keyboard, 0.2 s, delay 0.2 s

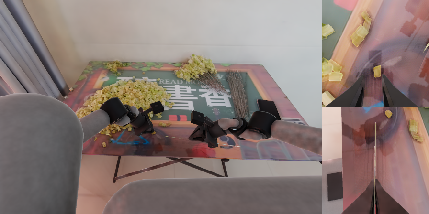R 123 538 343, -70 71 11, 15 0 99, 1. L -43 554 399, 44 87 20, 39 1 -92, 22. Base. Camera 586, 0 72 69, 100 0 0

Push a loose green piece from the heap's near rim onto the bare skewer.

R> x1 L> w1
